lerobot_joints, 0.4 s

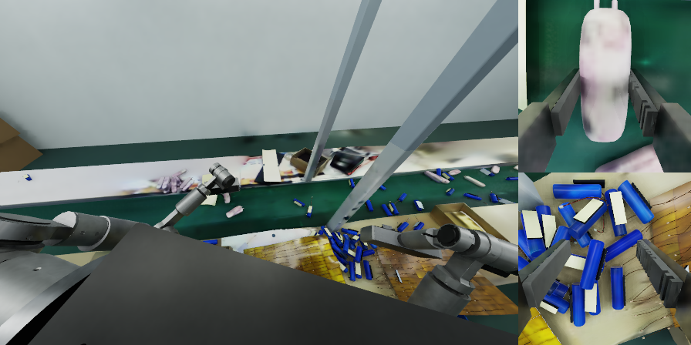R joints 118 -89 -81 -118 -7 127 -10, 441 -358 124, 31 -8 -95, -8 -100 6, 49. L joints -108 -92 120 -92 5 100 -54, 565 321 17, 23 11 -97, 42 -91 0, 32. Torso joints 621. Base. Head 14 46. Camera 142 17 716, 67 18 -72, 25 -97 0
{"right_j1.pos": 117.6, "right_j2.pos": -89.3, "right_j3.pos": -81.3, "right_j4.pos": -117.8, "right_j5.pos": -6.7, "right_j6.pos": 126.7, "right_j7.pos": -9.6, "right_grip.pos": 54, "left_j1.pos": -107.9, "left_j2.pos": -92.2, "left_j3.pos": 120.4, "left_j4.pos": -92.3, "left_j5.pos": 5.1, "left_j6.pos": 100.4, "left_j7.pos": -54.1, "left_grip.pos": 35, "t1.pos": 620.8, "forward.pos": 0.0, "left.pos": 0.0, "turn_left.pos": 0.0, "pan.pos": 14.3, "tilt.pos": 45.8}

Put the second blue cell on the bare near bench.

{"right_j1.pos": 119.1, "right_j2.pos": -96.6, "right_j3.pos": -102.7, "right_j4.pos": -117.3, "right_j5.pos": -14.1, "right_j6.pos": 129.3, "right_j7.pos": -8.9, "right_grip.pos": 54, "left_j1.pos": -110.4, "left_j2.pos": -92.8, "left_j3.pos": 120.5, "left_j4.pos": -97.1, "left_j5.pos": 4.6, "left_j6.pos": 107.5, "left_j7.pos": -53.7, "left_grip.pos": 0, "t1.pos": 620.8, "forward.pos": 0.0, "left.pos": 0.0, "turn_left.pos": 0.0, "pan.pos": 14.3, "tilt.pos": 45.7}
